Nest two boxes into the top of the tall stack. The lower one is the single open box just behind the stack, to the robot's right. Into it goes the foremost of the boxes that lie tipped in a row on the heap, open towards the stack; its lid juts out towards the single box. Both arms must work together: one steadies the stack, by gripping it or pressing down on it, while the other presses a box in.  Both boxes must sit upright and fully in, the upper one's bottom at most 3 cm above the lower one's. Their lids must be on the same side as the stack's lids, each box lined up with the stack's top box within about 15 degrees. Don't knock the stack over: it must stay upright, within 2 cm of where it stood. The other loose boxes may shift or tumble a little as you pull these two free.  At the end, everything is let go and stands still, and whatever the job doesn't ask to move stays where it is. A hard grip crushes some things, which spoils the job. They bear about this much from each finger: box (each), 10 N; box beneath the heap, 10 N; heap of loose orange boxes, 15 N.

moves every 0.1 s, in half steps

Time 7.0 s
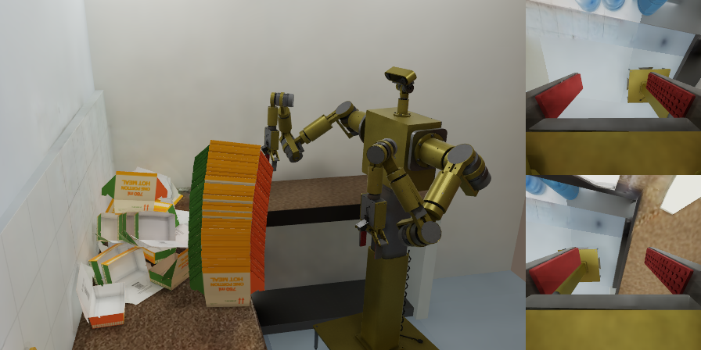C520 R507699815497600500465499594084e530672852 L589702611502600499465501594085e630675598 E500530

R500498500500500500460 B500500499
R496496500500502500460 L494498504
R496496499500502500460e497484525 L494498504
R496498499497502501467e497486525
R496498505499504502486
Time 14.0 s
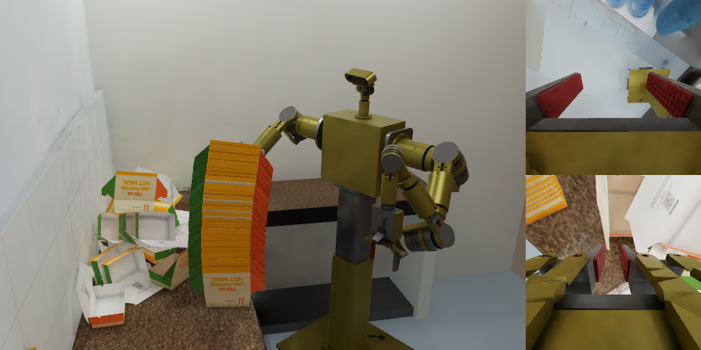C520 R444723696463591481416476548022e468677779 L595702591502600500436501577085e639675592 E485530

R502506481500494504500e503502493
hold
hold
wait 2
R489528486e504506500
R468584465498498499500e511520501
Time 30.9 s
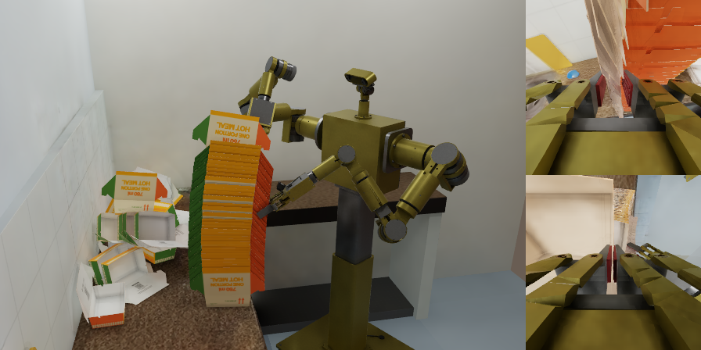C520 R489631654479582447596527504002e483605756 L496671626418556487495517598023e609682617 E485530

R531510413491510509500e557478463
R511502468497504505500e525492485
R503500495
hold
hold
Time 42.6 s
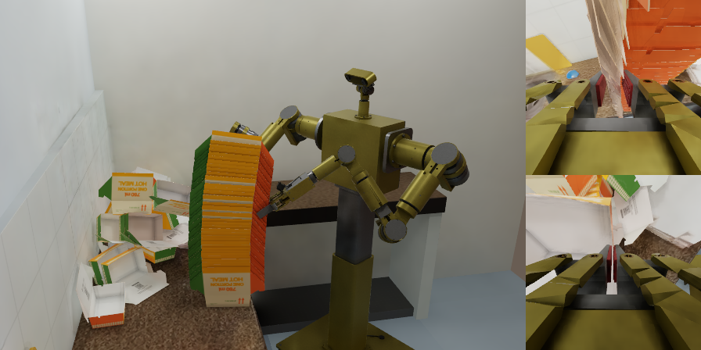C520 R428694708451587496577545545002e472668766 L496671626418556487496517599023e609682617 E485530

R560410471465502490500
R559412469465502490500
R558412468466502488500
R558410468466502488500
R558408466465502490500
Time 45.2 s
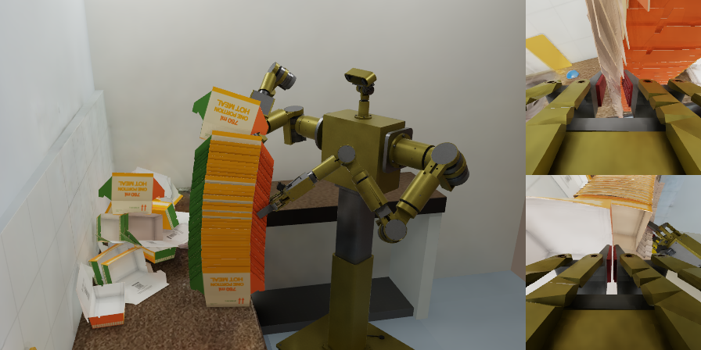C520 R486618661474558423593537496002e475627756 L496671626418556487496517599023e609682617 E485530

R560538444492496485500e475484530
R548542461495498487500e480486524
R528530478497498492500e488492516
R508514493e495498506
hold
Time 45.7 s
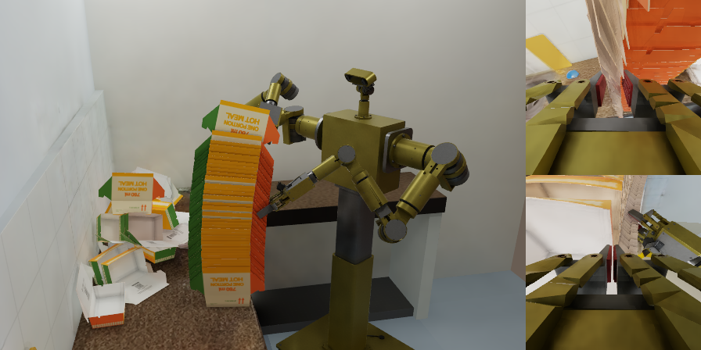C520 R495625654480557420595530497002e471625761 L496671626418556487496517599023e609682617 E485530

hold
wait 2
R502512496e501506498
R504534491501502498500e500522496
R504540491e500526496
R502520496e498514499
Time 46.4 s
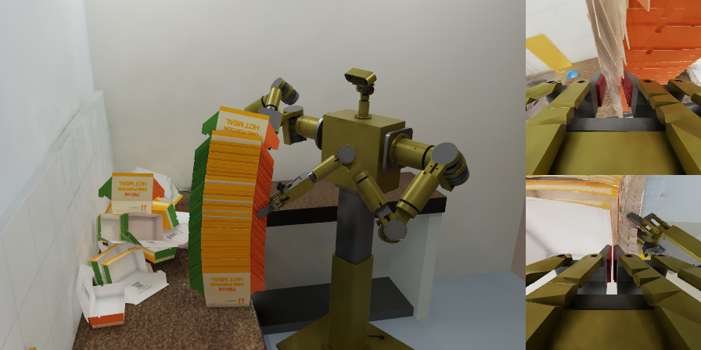C520 R495629652480557421596529496002e471628760 L496671626418556487496517599023e609682617 E485530

R500504500
hold
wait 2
R497502496503502499500e504496495
R492508489510504498500e515482487
R491512487520504494500e526466477
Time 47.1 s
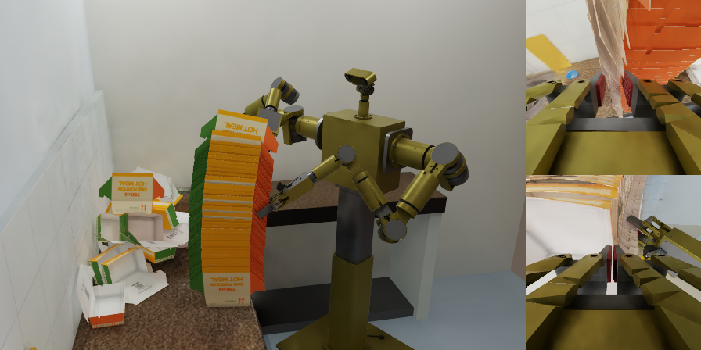C520 R494632651479562424596528496002e472626759 L496671626418556487496516599023e609682617 E485530

R495512487524504492500e535456473
R504510491522502491500e534460476
R506506496516500494500e523472484
R505500498e510488494
R503500499
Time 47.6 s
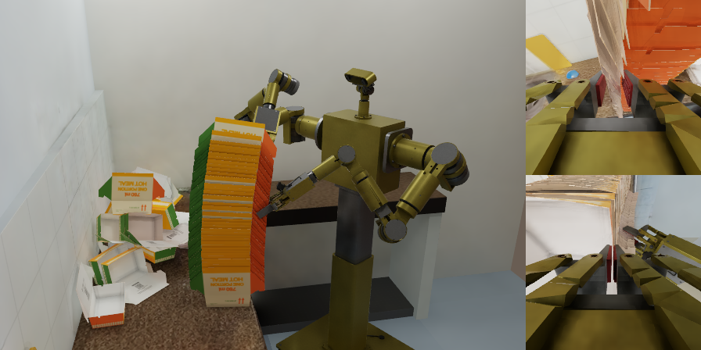C520 R494634649482573434597524499002e479619754 L496671626418556487496516599023e609682617 E485530

hold
hold
hold
R500500500500500500540
R500500500500500500540
R502488505500500500539
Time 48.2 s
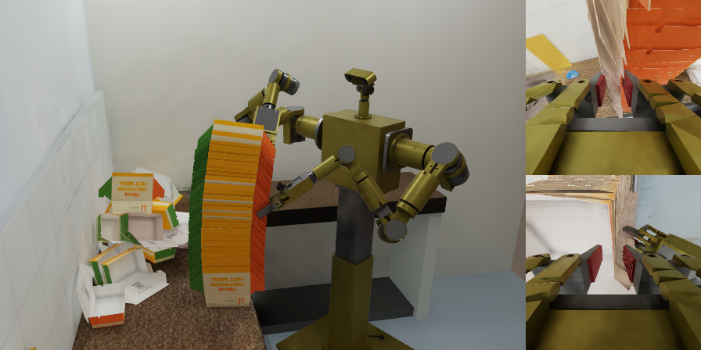C520 R494634649481573434597524499030e479619754 L496671626418556487496516599023e609682617 E485530

R504474511500500500519
R501454516500500500507
R499440521e500446522
R472438518e493444532
R440440514
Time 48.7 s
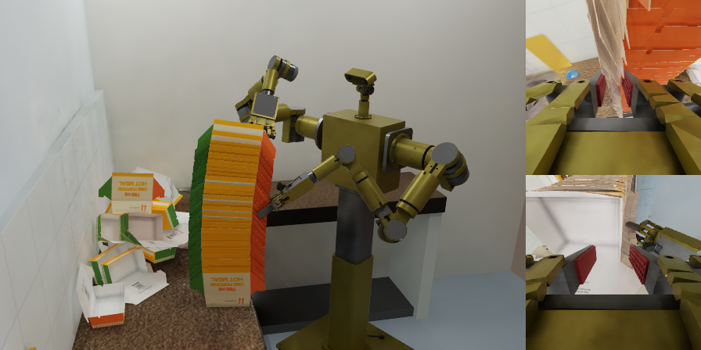C520 R493622653482573434597524500048e479609758 L496671626418556487496516599023e609682617 E485530

R459466507
R488490503
R500500500
hold
R499502497e500502500
R495510487503498499500e504498495
R489522472506498496500e514494489
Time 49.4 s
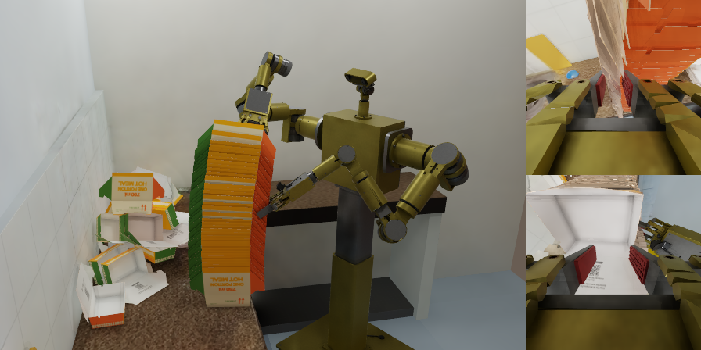C520 R486619652483574435597522500048e480606759 L496671626418556487496516599023e609682617 E485530

R483532461509498495500e523490484
R479538457510498494500e529486481
R473544458510500494500e532486480
R470546461510500494500e535486479
R466546464509500495500e536486480
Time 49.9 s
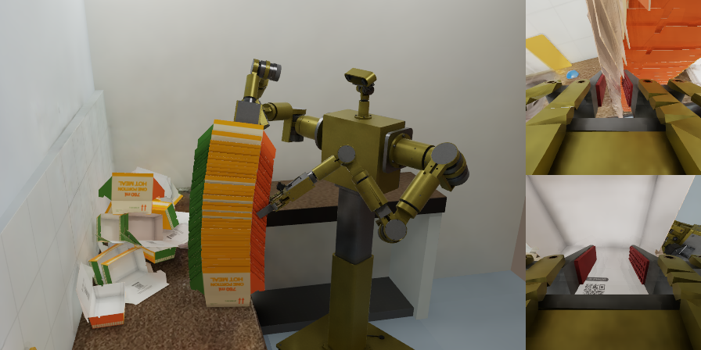C520 R479630641488580442599517503048e487603754 L496671626418556487496516599023e609682617 E485530

R465542470506502496500e533486482
R467538480506504496500e529490485
R473528487e523492489
R486516493e512496494
R494506499e503498499
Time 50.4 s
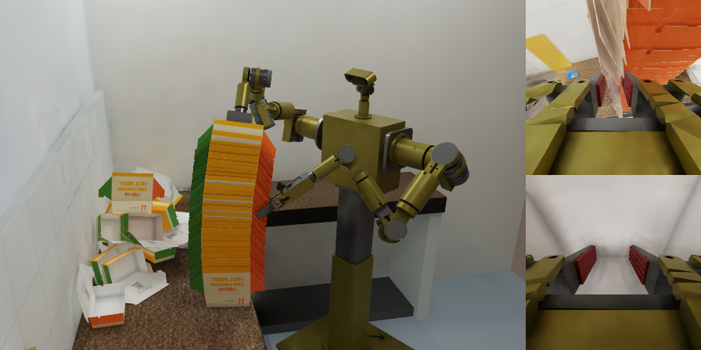C520 R473637637489583445599515502048e492600751 L496671626418556487496516599023e609682617 E485530

hold
hold
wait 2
R500502500
R500504500
R500504500
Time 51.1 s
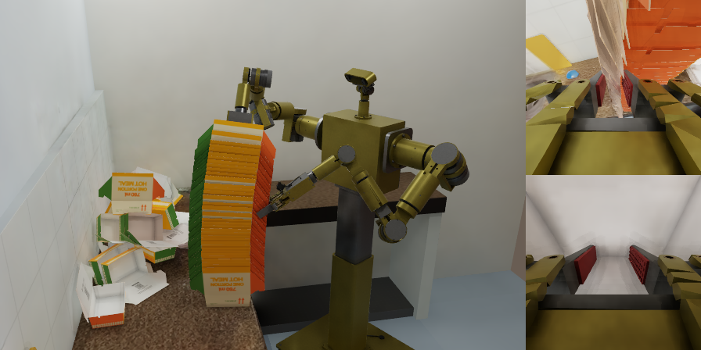C520 R473638637489582445599515502048e492601752 L496671626418556487496516599023e609682617 E485530

R500504500
R499506502
R499506502
R499506502
R500504500
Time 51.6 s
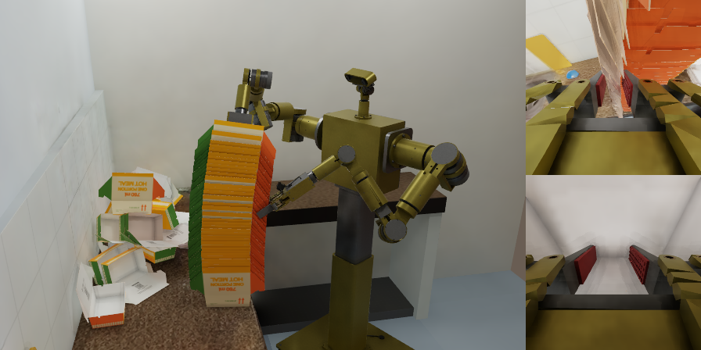C520 R473638637489582444599515502048e490602752 L496671626418556487496516599023e609682617 E485530

R498504499
R499506502
R499506502
R497504501
R500506500
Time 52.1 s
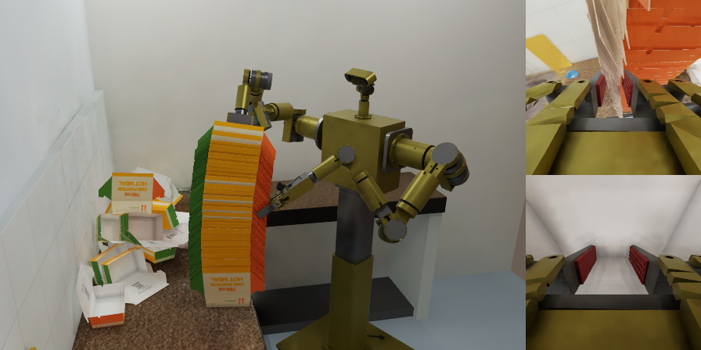C520 R473639637489582444599515502048e489603752 L496671626418556487496516599023e609682617 E485530

R500506500
R499506502
R499506502
R500506500
R499506502
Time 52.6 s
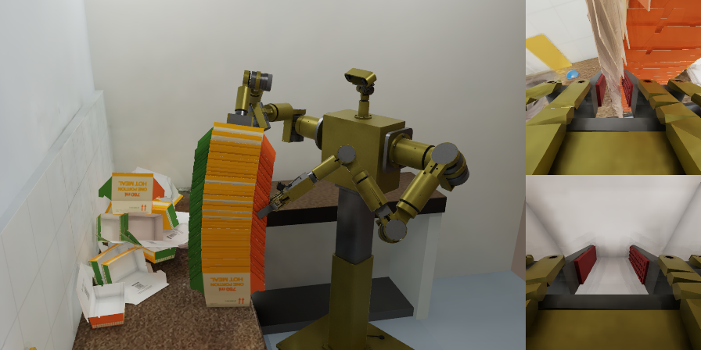C520 R473640637488582444599515502048e488604753 L496671626418556487496516599023e609682617 E485530

R500500500
R500500500
hold
hold
hold
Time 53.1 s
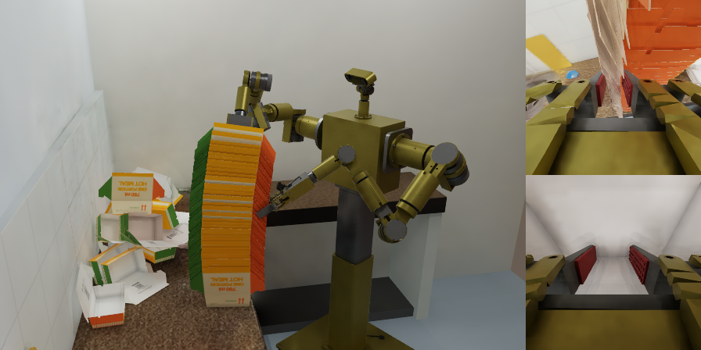C520 R473640637488582444599515502048e488604753 L496671626418556487496516599023e609682617 E485530

hold
R501498503 L502498501501500498527
R500496504 L504496500501500498527
R502480514 L514484502500498496522
R506466525 L525478503500498491505
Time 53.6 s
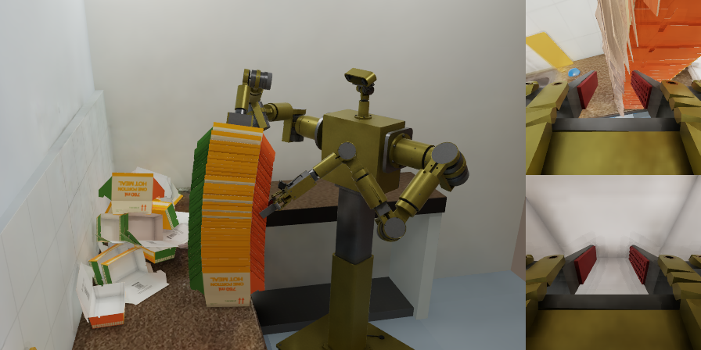C520 R473638640489583445599515502048e488602754 L498669625420559486495517598049e608678616 E485530

R509442542 L539456507501498489500e481438475
R510424553 L552444507501498485500e478418472
R510414558 L557436505499498484500
R511414561 L557434510501498485500
R506448534 L531460506500498491500
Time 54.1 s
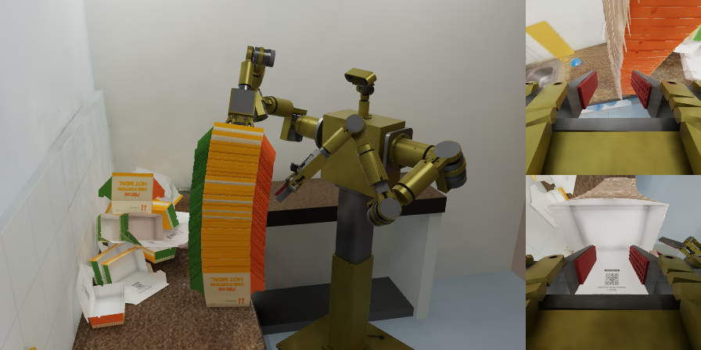C520 R476619653488583445599515502048e487593761 L512656627429569485495517598049e601661613 E485530

R501484507 L505484503
hold
hold
hold
hold
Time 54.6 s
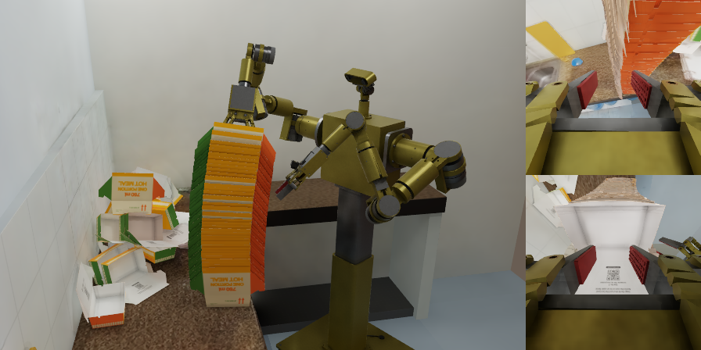C520 R475618654488582445599515502048e487592762 L512655628430569484495517598049e600659613 E485530

hold
hold
hold
hold
hold
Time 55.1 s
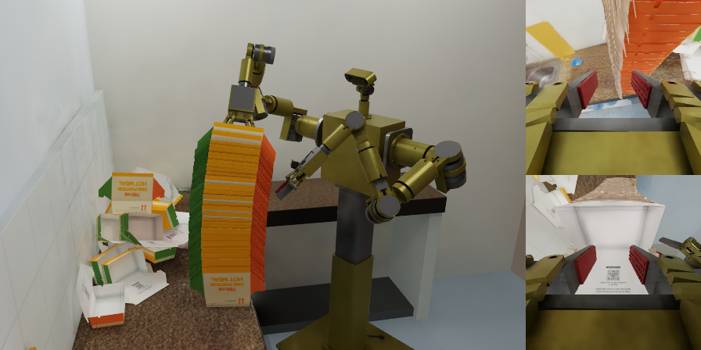C520 R475618654488582445599515502048e487592762 L512655628430569484495517598049e600659613 E485530

hold
hold
hold
hold
hold
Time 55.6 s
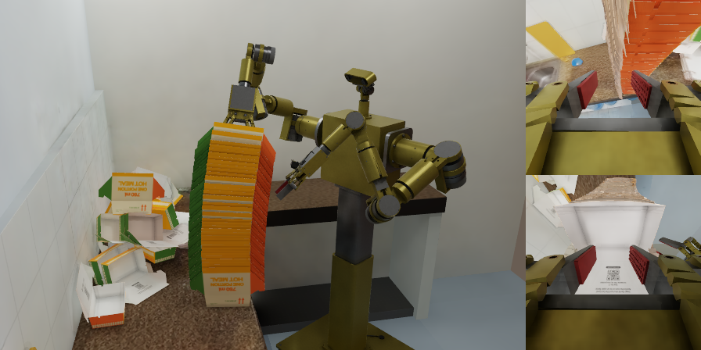C520 R475618654488582445599515502048e487592762 L512655628430569484495517598049e600659613 E485530

done
